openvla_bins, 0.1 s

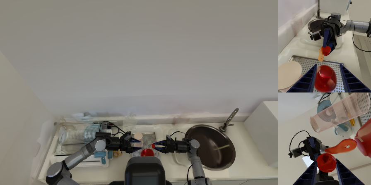R 113 394 1072, -99 -9 5, -6 92 39, 37. L 6 367 1017, 94 12 32, 18 60 -78, 49. Camera 1191, -3 -69 -72

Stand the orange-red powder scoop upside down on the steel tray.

115 123 119 130 115 136 0 128 128 128 128 128 128 117
